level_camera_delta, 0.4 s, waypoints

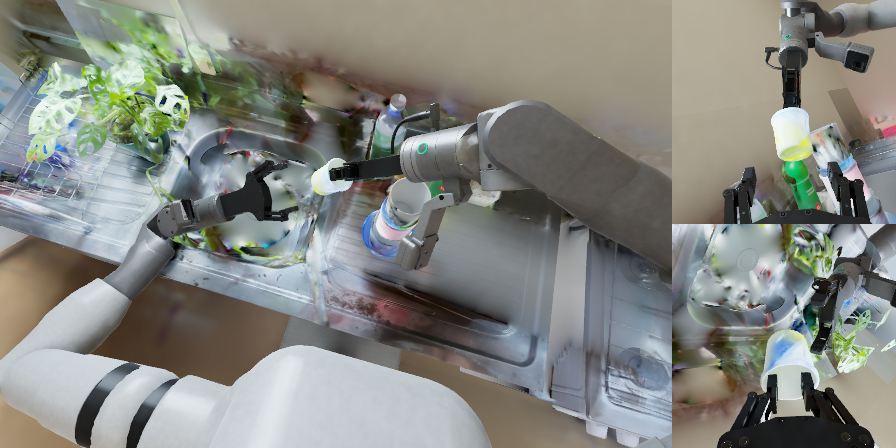R 10 464 235, -64 73 26, -76 -53 -37, 22. L -88 518 235, 89 -45 7, 25 35 -90, 69. Camera 923, 0 95 31, 100 0 0

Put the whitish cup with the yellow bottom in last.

R565457491500506465515 L500500500500500500501
